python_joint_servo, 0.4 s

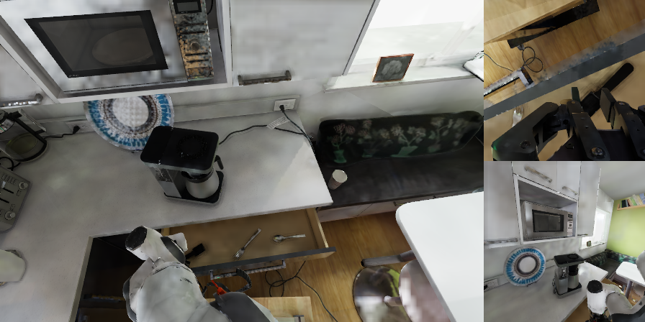R joints 35 -7 11 -156 -8 140 73, 259 239 8, -6 -19 -98, 38 91 -19, 29. Camera 110 -3 1000, 55 0 -84, 0 -100 0
arm.servo_j([0.605, -0.122, 0.184, -2.725, -0.133, 2.443, 1.272])
arm.gripper.move(0.029)

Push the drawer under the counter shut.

arm.servo_j([0.703, -0.113, 0.344, -2.716, -0.362, 2.302, 1.331])
arm.gripper.move(0.000)
